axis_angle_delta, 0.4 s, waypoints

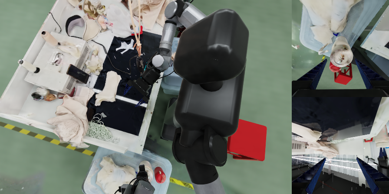R 314 51 130, 43 75 -50, -87 50 0, 102. L 108 453 91, 0 0 -100, 43 -90 0, 98. Camera 171 211 962, 7 -24 -97, -96 -28 0

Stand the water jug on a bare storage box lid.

right position: 0.0 0.0 0.0; rotation: -0.74 -0.62 -0.28 0.1; gripper: 10.3
left position: 0.6 2.4 8.3; rotation: 0.74 -0.27 -0.62 0.7; gripper: 10.3
